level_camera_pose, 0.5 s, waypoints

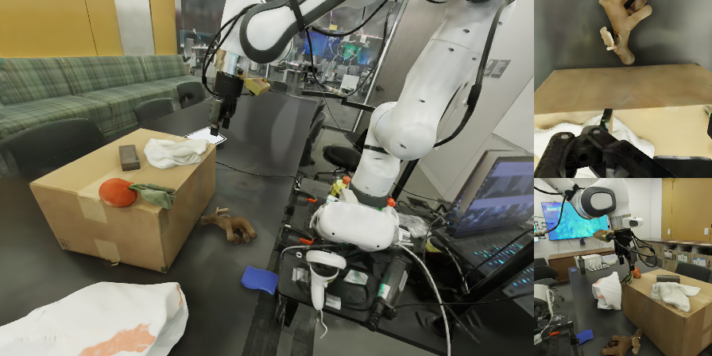R -107 256 629, -13 99 -5, -20 -8 -98, 88. Camera 678, 8 53 84, 99 -16 0
R473564407487599495480492402088

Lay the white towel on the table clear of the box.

R430573428500600500522500402088
